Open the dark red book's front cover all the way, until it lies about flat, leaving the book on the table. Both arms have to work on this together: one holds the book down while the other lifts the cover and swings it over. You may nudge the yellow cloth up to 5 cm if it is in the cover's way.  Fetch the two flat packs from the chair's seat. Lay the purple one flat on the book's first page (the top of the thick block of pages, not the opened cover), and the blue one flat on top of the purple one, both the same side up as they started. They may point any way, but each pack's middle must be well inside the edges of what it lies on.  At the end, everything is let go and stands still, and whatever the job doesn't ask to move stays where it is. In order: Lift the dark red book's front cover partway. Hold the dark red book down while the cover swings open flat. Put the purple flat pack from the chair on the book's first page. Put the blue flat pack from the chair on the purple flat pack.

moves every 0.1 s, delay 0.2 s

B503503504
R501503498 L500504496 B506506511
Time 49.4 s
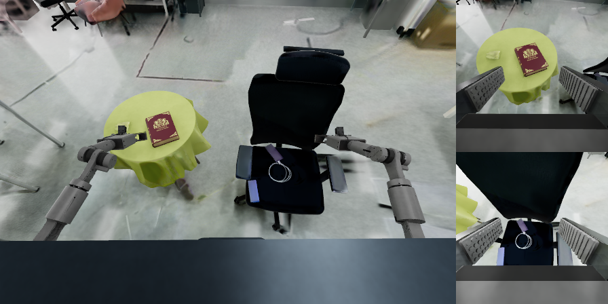C558 R607685387498570571600503500083e611628254 L390682388501568574600496503081e388627254 E500558

R501503498 L500504496 B510509516
R501502499 L500502497 B512511518
R501502499 L500502497 B512512520
R501502499 L501503497 B512512520
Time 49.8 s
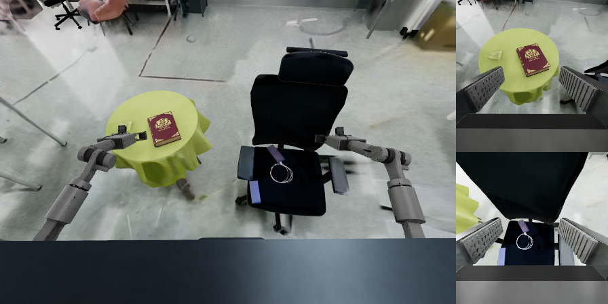C559 R612690389498570571600503501082e617632256 L395686389500568574600496503081e393632254 E500558

L500502498 B512512520
B512512520
B512512520
B512512520
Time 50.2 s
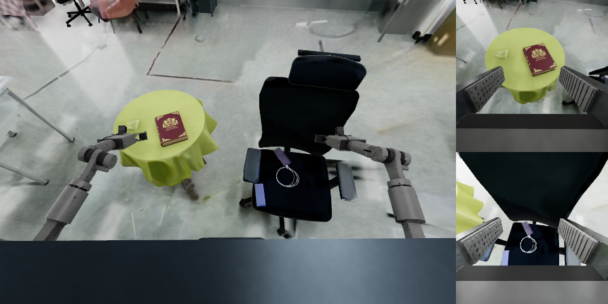C560 R610687381498570571600503500082e614630249 L392684383501568573600496503081e390629248 E500558

B512512520
B512512520
B512511520
B512511519
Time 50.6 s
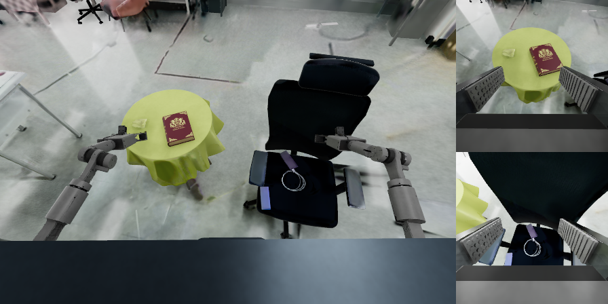C558 R608686389497570571600503501082e614628256 L390683388500568573600496504081e390628254 E500558

B512511520
B512512520
B512512520
B512512520
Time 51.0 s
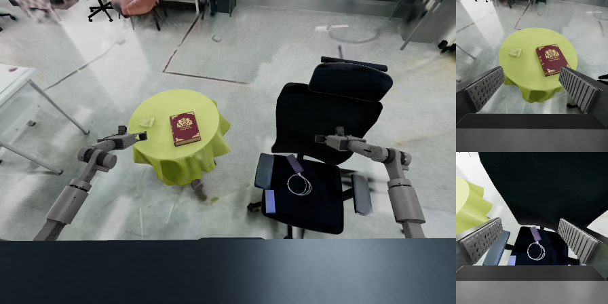C559 R606687385498570571600503500082e611629253 L389684387501568573600496503081e387629252 E500558

B512512520
B512512519
B512511519
B512511520
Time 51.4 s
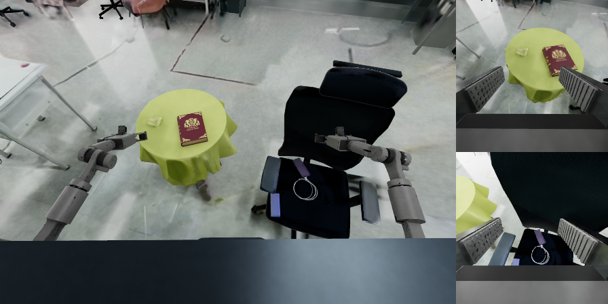C559 R600688387497570571600503501082e605630254 L382685386500568573600496504081e382630252 E500558

B512511520
B512512520
B512512520
B512512520
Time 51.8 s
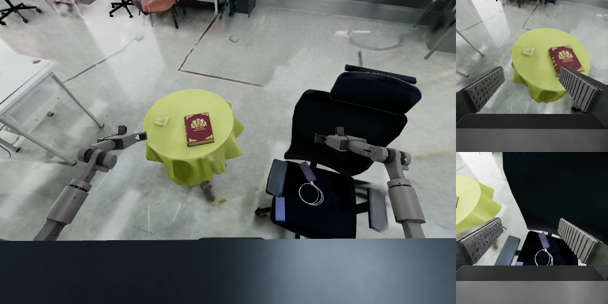C559 R610687387498570571600503500082e614629254 L393684388501568573600496503081e391629253 E500558

B512512520
B512512520
B512511520
B512511520
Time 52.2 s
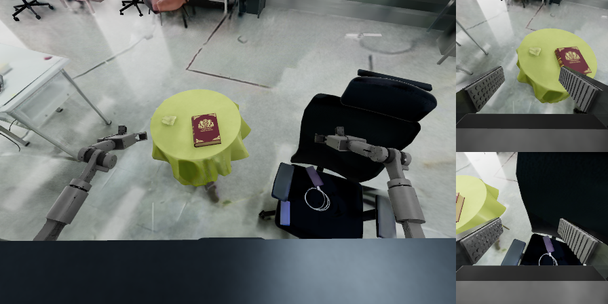C559 R609688382498570571600503500082e612630250 L391685385501568573600496502081e389630250 E500558

B512511520
B512512520
B512512519
B512512519
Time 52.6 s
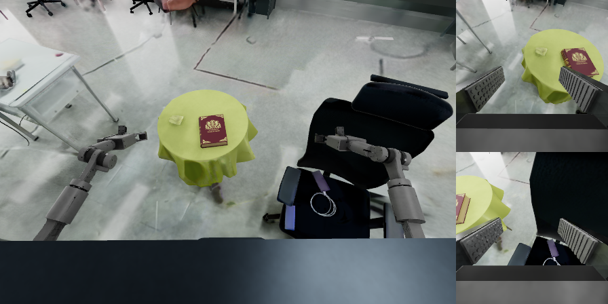C559 R607687386497570571600503501082e613629253 L389684385500568573600496504081e389629250 E500558

B512512519
B512511520
B512511520
B512511520
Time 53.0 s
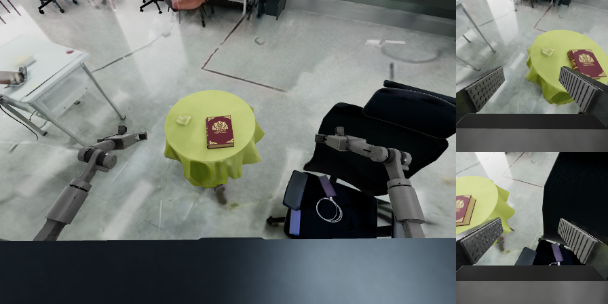C559 R606685384497570571600503501082e612627251 L389682384500568573600496504081e388627249 E500558

B512511520
B512512520
B512512520
B512512520
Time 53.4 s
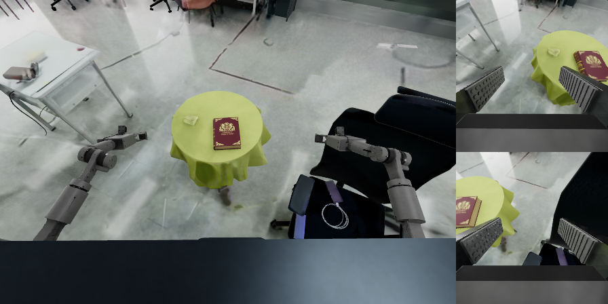C559 R605687386498570571600503501082e610630253 L387684386500568573600496503081e386629251 E500558

B512511520
B512511520
B512511520
B512512520
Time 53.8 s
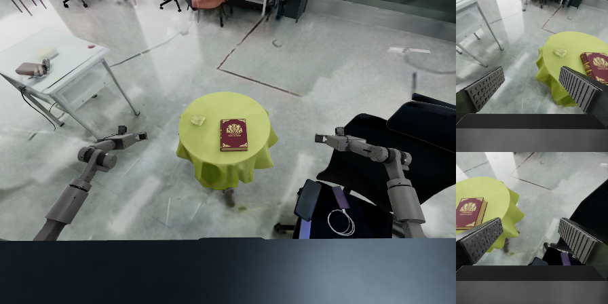C559 R607686388496570571600503502082e614628256 L389683385499568573600496505081e390628250 E500558

B512512520
B513506514
B515501509
B516496505
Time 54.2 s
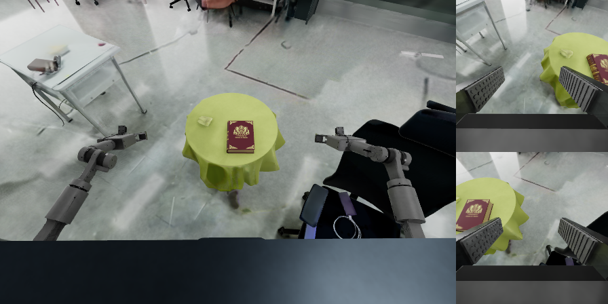C558 R608688387498570571600503500082e613630254 L390685388500568573600496503081e390630254 E500558

B517493503
B517493502
B516493501
B516493501
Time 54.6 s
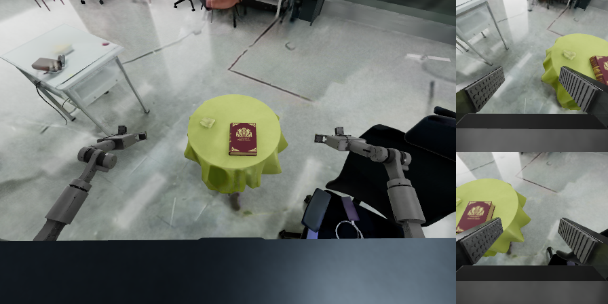C559 R610685385498570571600503500082e614627252 L393682387501568573600496502081e391627253 E500558

B516493501
B516493502
B517493501
B517493501
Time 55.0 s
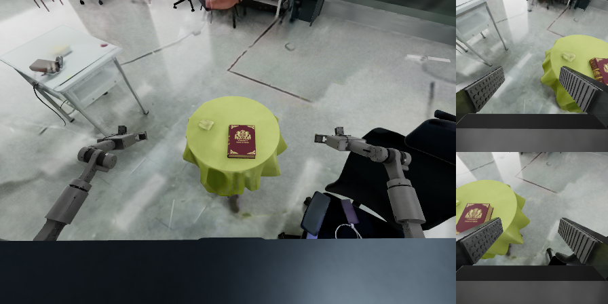C559 R610684385498570571600503500082e614626253 L393681388501568573600496502081e390626254 E500558

B517493501
B517493502
B516493502
B516493501
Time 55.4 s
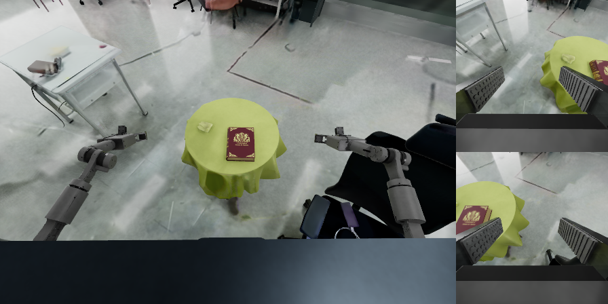C559 R609687386498570571600503500082e613629253 L392684388501568573600496503081e389629253 E500558

B516493501
B516493501
B517493501
B517493502
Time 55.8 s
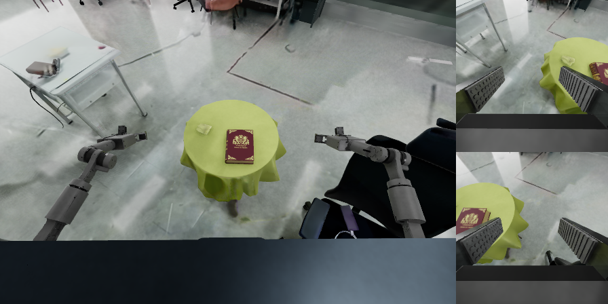C558 R609687388498570571600503500082e613629255 L392684390501568573600496502081e389629256 E500558

B517493502
B517492502
B516492501
B516492501
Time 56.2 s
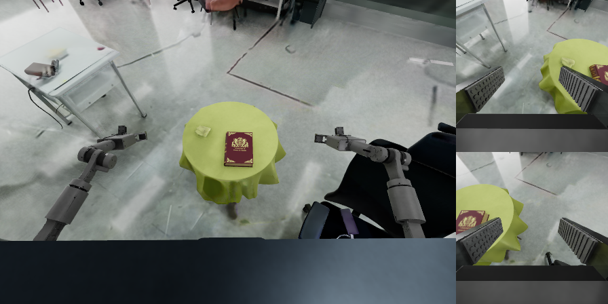C559 R609687386498570571600503500082e614630253 L392684387500568573600496503081e390629253 E500558

B516493501
B516493501
B516493502
B512495501
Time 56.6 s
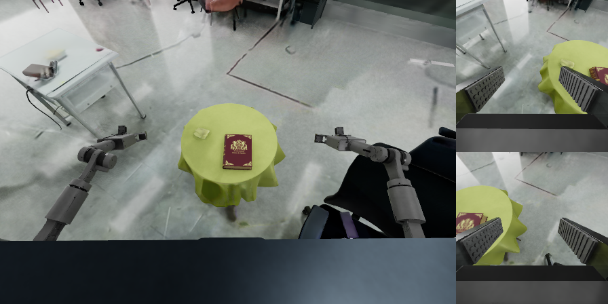C558 R611682389498570571600503500082e615624257 L394679391501568573600496503081e392624256 E500558

B508497501
hold
hold
hold
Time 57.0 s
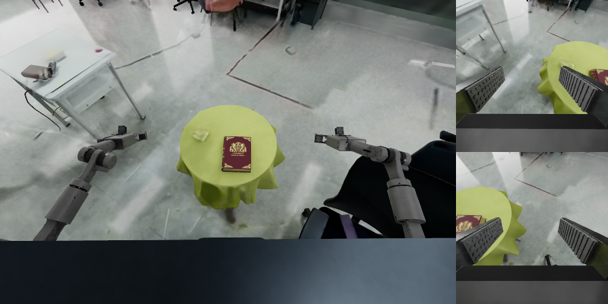C559 R610686387499570571600503499082e614629254 L393683391501568573600496502081e390628256 E500558

hold
R495502502500499500460 L506502499501501502460
R491504505501497501460 L510505498501503503460
R489505507501497501460 L513507497501504503460e494499497
R490506506501497500460 L512507497501503504479e491498497
R489505507501497501468 L512507496501503505500
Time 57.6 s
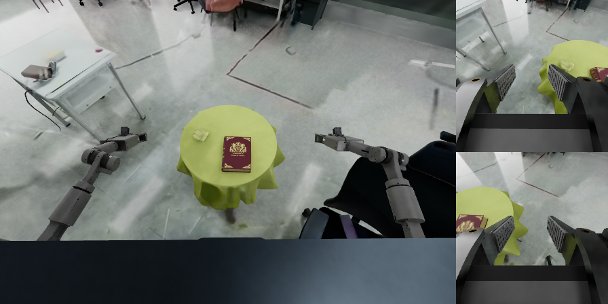C559 R608688388496570572600504501033e614628255 L397685390502567574600499499033e391628255 E500558

R490505506501497501482 L513507496501504504505
R490504507501497501500 L514507496501504503500e496499498
R494503504 L508505498501502502500e490498500
R494503504501498500500 L507505498501502503500
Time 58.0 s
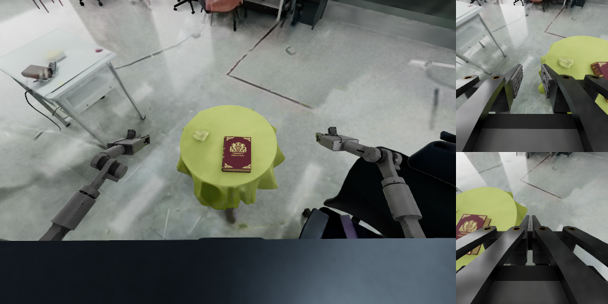C559 R603690391492568572600505506000e615628257 L402688389501566576600505494030e390628254 E500558

R491504506501498500500 L510505498501503504500
R489505506501497501500 L512506497501503504500e497499500
R488504507502497501500e511497507 L513507497501503504500e494499500
R490506506501497501500 L512507496501504504500
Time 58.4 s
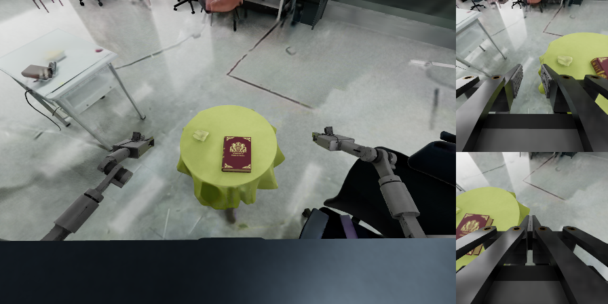C559 R600691393489567573599506509000e617627260 L406690388501564577599510491030e389628253 E500558

R489505506501496501500 L512507497501504504500
R490505506501497500500 L513507497501503504500
R494503504 L509504498e494499502
R493503504501498501500 L508504498501502502500e489498503
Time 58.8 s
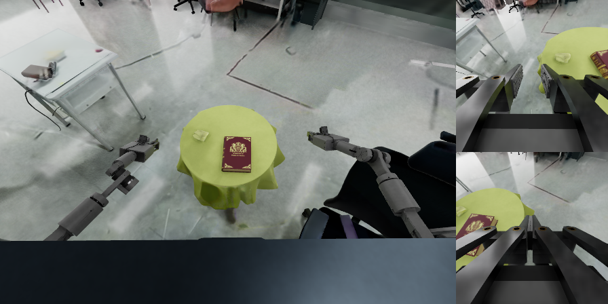C559 R596693395485566574599507513000e620626262 L410692387501563577598516486030e389628253 E500558

R490504505501497501500 L509505498501504504500
R490505506501496500500 L511507497501503504500
R489504506501496501500 L513507497501503504500
R490505506501497501500 L513507496501503503500e496499503
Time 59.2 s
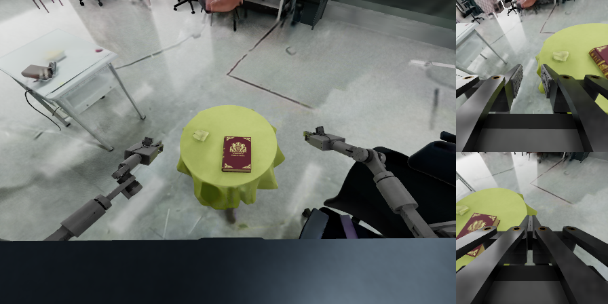C559 R592695398482564574598507518000e622625266 L415694386501562579596521482030e388628254 E500558

R490505506501497501500 L513506497502504503500e492498505
R489506506501497501500 L512506497502505505500
R494503504 L507505498500502503500
R493503503501498500500 L509504498500502502500
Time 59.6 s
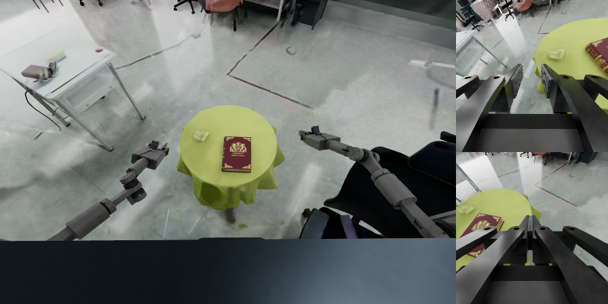C559 R587697400477563574597509522000e625624270 L419697385501560580594527478030e388628254 E500558

R490504505502497500500 L512505498501503503500e495499507
R489506505501496501500 L513507497501503504500e493498509
R490505506501496501500 L512506498502504505500
R491505506501496500500 L512506498502504504500
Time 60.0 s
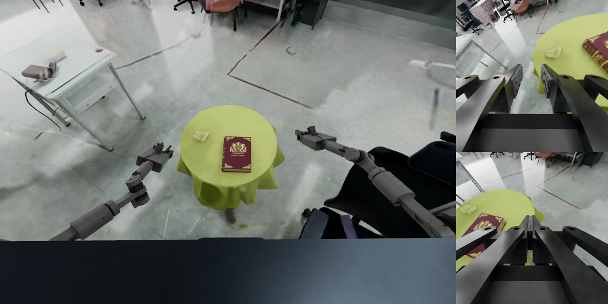C559 R583699402473561575596510526000e628621275 L425700383502560580592531475030e389628255 E500558

R489505506501496500500 L512507497501503504500
R490505506501496501500 L513506497501503504500e497499510
R494503504 L509503498501502502500e492498511
R493504503502498501500 L508503499501503503500
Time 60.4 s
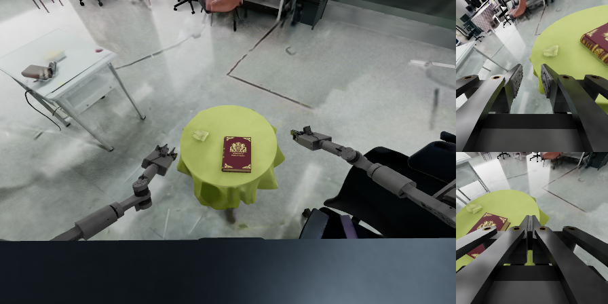C559 R579701404469560574594510532000e630618282 L430703382502558581589536471030e390628257 E500558

R490505504502497502500 L511505499501503503500
R488507503501498503500 L513506498501504504500
R489505505501497502500 L514506497501504504500e500499510
R488506505501497502500 L513506497502503503500e500498512
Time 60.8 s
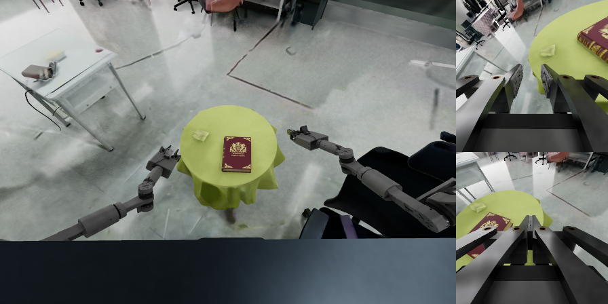C559 R576703406465557574592509537000e621621282 L433704381503557582585541468030e389627261 E500558

R488505506501497501500 L513505498502504504500
R488505505501497502500 L513506498501504504500
R493502503 L508504499501502503500
R493503503501498501500 L509504499501502503500
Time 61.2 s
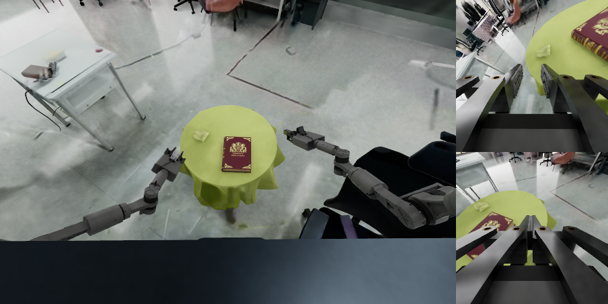C559 R571705408460555573590510542000e612623284 L438707380504556583581546465030e391627264 E500558

R491505504501497501500 L511505498501503503500e502498511
R489505505501497502500 L513505497501503503500e502498512
R489504505502496501500 L514505498502504504500
R489504505501496501500 L514506498502504504500
